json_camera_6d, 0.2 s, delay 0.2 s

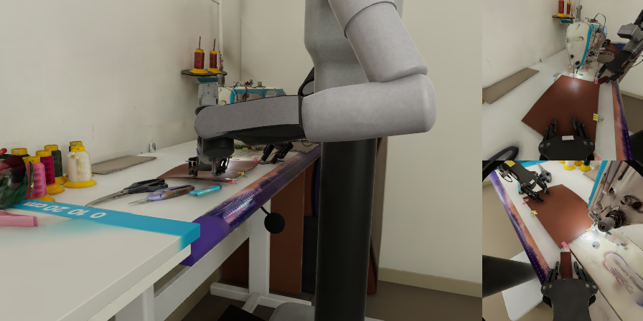R 88 -8 1192, -57 79 -23, -56 -17 81, 38. L -85 26 975, -13 32 94, 99 -1 15, 44. Camera 224, 0 -98 -19
{"right": {"position": [0.088, -0.008, 1.192], "rotation": [-0.606, -0.590, -0.534, -0.556, -0.166, 0.814], "gripper": 0.038}, "left": {"position": [-0.085, 0.026, 0.975], "rotation": [-0.061, -0.946, 0.320, 0.989, -0.014, 0.146], "gripper": 0.044}}

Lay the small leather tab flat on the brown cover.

{"right": {"position": [0.088, -0.005, 1.192], "rotation": [-0.605, -0.591, -0.534, -0.556, -0.166, 0.814], "gripper": 0.028}, "left": {"position": [-0.083, 0.030, 0.974], "rotation": [-0.068, -0.942, 0.327, 0.989, -0.022, 0.143], "gripper": 0.044}}
